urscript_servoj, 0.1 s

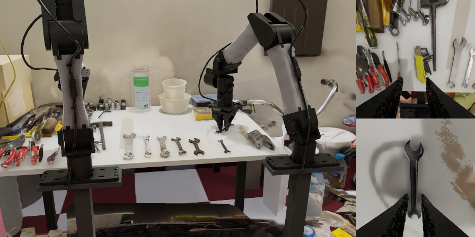R joints 23 117 77 -50 0 66, 337 -168 13, 0 0 -100, -69 -73 0, 24. L joints 9 78 68 -68 2 9, 261 346 166, 20 0 -98, -1 -100 0, 40. Camera -845 166 456, 94 -13 -32, -14 -99 0
servoj([0.3982, 2.0389, 1.3475, -0.8778, -0.0013, 1.1475]) # right
rq_move(191) # right
servoj([0.1573, 1.3594, 1.1816, -1.1933, 0.0361, 0.1515]) # left
rq_move(148) # left

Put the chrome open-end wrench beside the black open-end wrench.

servoj([0.3985, 2.0398, 1.3484, -0.8774, -0.0013, 1.1477]) # right
rq_move(255) # right
rq_move(146) # left
